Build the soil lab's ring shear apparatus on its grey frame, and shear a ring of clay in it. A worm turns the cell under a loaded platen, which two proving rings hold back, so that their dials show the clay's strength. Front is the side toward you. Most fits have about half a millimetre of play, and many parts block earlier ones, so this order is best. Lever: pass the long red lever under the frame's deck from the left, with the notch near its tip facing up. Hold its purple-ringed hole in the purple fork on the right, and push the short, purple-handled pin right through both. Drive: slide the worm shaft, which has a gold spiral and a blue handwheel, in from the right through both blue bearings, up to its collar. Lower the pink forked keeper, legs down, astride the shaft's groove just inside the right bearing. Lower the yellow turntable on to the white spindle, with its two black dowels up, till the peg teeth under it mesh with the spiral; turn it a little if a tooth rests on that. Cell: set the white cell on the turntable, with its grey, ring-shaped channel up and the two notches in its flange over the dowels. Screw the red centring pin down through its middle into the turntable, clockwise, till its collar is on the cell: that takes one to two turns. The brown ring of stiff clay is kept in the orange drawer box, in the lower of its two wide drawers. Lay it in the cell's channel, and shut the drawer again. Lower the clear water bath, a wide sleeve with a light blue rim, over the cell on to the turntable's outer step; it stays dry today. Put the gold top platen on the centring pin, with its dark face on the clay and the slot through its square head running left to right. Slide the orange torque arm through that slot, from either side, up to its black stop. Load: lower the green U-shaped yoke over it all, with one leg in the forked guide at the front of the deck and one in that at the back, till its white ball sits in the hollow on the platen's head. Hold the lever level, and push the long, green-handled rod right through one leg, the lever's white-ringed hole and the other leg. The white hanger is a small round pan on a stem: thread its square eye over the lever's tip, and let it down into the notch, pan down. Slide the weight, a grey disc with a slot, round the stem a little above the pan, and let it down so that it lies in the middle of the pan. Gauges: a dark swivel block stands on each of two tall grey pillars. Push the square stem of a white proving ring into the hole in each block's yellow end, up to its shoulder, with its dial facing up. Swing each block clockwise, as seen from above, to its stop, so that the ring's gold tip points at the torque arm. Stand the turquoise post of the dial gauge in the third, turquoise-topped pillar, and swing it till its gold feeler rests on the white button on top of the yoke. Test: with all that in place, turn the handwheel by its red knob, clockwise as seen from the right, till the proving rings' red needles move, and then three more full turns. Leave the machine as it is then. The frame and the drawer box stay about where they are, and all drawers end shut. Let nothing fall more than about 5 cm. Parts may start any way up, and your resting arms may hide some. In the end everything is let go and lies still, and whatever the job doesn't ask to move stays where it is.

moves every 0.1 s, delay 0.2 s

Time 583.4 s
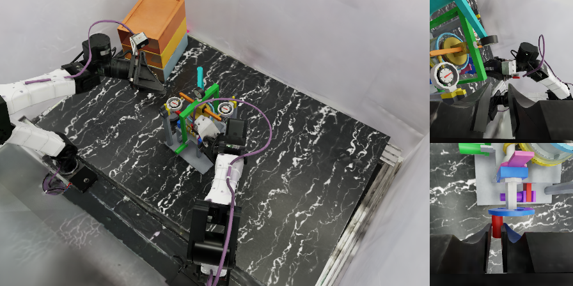C558 R502749393460573555567483572015 L467704424599512494509408461026

hold
R499503499
R499504499
R499504499
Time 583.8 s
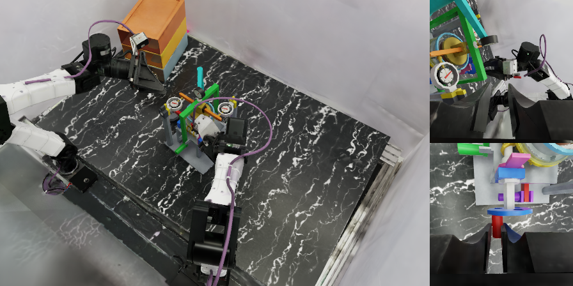C558 R502748394460573555567482572015 L467704424599512494509408461026

R500502502501500501500
R502500505503501501500
R504498508504501500500
R506497510506501500500
R508495513507502500500
R509493516509502500500
R510496517507502500500
R509500516504501500500
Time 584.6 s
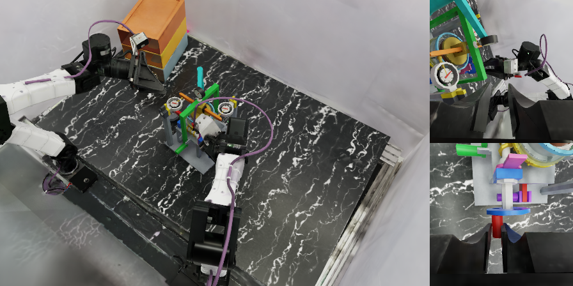C558 R503746395461572558567480571015 L467704424599512494509408461026

R502507509499499503500
R500507506498499504500
R498509505497499505500
R498510505497499505500
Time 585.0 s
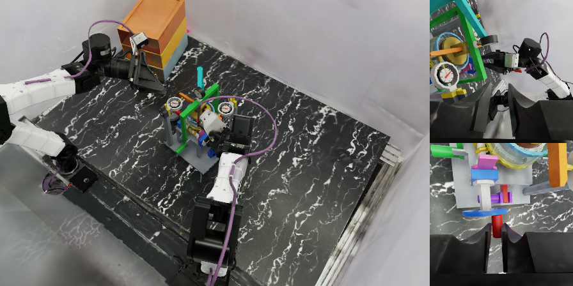C558 R508745400465569564568472568016 L467704424599512494509408461026

R498512504497499505500
R497513503497499505500
R496513502498499505500
R496515502498499505500
